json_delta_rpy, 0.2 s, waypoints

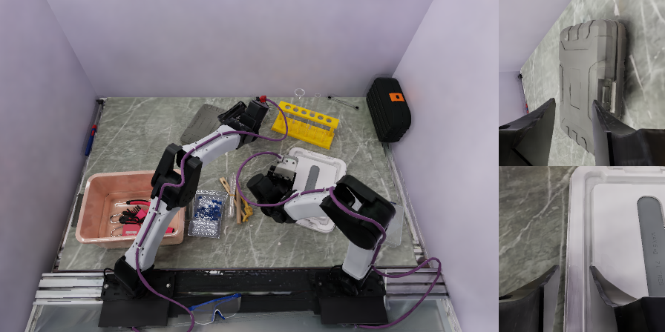R 334 -129 55, 87 -32 -37, -34 -94 2, 30. L 542 67 111, 83 30 -47, -25 -57 -79, 37. Camera -166 9 965, 52 -3 -86, -2 -100 2

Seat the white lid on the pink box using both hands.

{"right": {"position": {"x": -1.0, "y": -0.1, "z": -10.1}, "rotation": {"roll": 0.0, "pitch": -0.4, "yaw": 0.9}}, "left": {"position": {"x": -20.4, "y": 28.0, "z": 21.2}, "rotation": {"roll": -3.1, "pitch": 2.2, "yaw": -1.1}, "grip": 0.00}}
